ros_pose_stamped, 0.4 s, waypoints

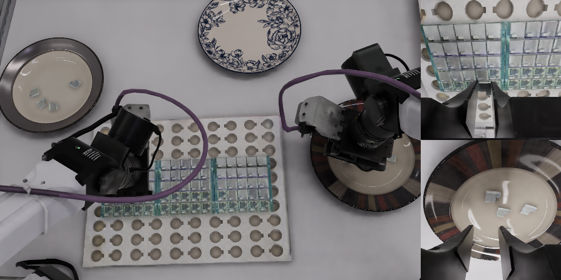R 274 -200 60, 3 14 -99, 97 -23 -1, 34. L 208 207 61, 32 1 -95, 2 -100 0, 16. Camera -2 5 854, 36 9 -93, 4 -100 -8
right_pose: {position: {x: 0.2741, y: -0.2003, z: 0.0603}, orientation: {x: -0.783, y: -0.618, z: -0.055, w: 0.048}}
right_gripper: {position: 0.0338}
left_pose: {position: {x: 0.2076, y: 0.2069, z: 0.0610}, orientation: {x: -0.987, y: -0.011, z: -0.162, w: 0.004}}
left_gripper: {position: 0.0161}

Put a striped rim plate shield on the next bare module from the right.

right_pose: {position: {x: 0.2922, y: -0.2461, z: 0.0454}, orientation: {x: -0.787, y: -0.608, z: -0.083, w: 0.067}}
right_gripper: {position: 0.0341}
left_pose: {position: {x: 0.2127, y: 0.1987, z: 0.0575}, orientation: {x: -0.984, y: -0.030, z: -0.176, w: 0.009}}
left_gripper: {position: 0.0121}
